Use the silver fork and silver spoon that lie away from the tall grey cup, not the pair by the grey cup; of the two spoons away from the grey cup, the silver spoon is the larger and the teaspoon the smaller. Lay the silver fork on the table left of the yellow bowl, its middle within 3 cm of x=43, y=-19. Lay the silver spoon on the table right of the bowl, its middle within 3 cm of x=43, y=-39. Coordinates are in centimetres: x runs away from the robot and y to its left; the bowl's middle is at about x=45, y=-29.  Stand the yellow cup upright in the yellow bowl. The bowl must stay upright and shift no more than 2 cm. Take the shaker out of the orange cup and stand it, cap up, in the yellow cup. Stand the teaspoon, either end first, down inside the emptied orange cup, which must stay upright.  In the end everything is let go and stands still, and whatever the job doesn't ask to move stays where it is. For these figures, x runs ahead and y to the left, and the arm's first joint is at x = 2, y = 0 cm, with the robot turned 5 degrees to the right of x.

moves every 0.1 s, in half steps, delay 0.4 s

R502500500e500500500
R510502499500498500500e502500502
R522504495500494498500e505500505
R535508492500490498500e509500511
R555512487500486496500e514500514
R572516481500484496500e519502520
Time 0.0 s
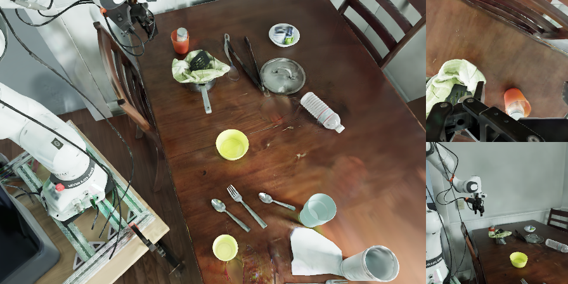C564 R441708454497599512429490570088e391598348

R588518479499480494500e523502523
R599520474499476494500e530502527
R609522470499472492500e536504530
R619524465499470492500e540504531
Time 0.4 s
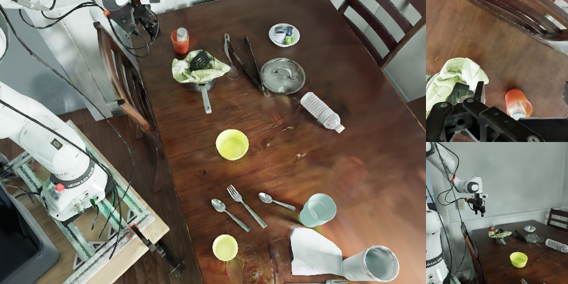C564 R444709452497599512427490567088e392598348

R626528458497468492500e546506533
R631530451497464492500e550508532
R636534443497462490500e556508531
R639536434497460490500e560510529
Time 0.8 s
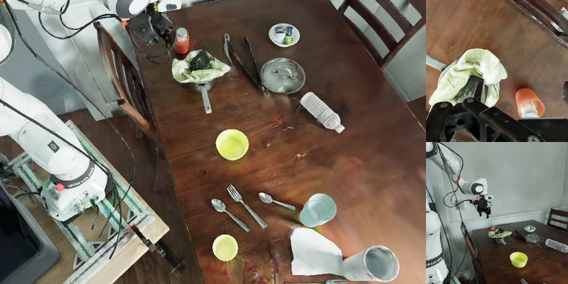C564 R456713447498599511420492559088e395599351

R642538424495460493500e563512524
R640540414495458493500e565514522
R641542406495456493500e569516518
R640544396495456493500e570518513
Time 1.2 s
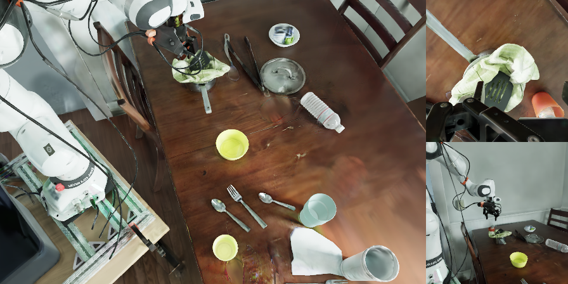C564 R473718438500600510411495546088e401599354

R637546386495454493500e573518507
R632546379495454493500e575520501
R623548372495454495500e576522493
R615550369495452495500e577524486
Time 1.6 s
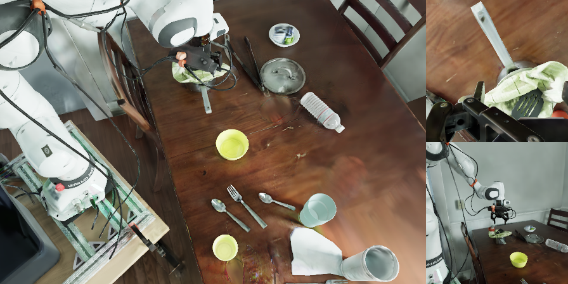C564 R492724424500600508404498528088e409601356

R608550366495452495500e574524483
R600550363495452495500e574526477
R591550360496454497500e571528471
R583550355496454497500e568528467
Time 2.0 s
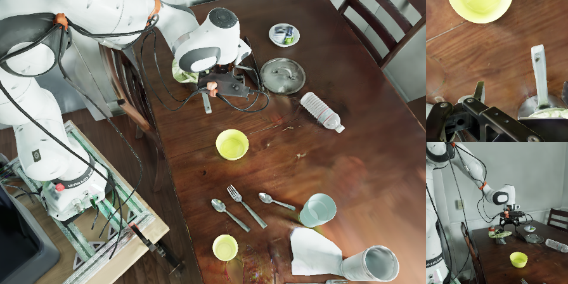C564 R509731404501600505400501507088e418603356

R575550354496456497500e564528464
R567550355496456497500e562530460
R557548356496458499500e557530457
R549546359498460498500e553530455
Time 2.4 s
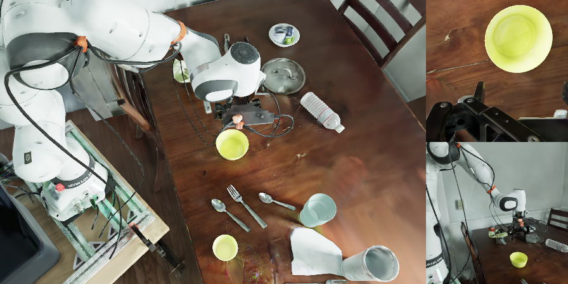C564 R522739382501600503401502485088e427606352

R541544362498462498500e547528454
R536542369498462498500e543528454
R529540377498464498500e539528457
R524538388498468498500e535526457
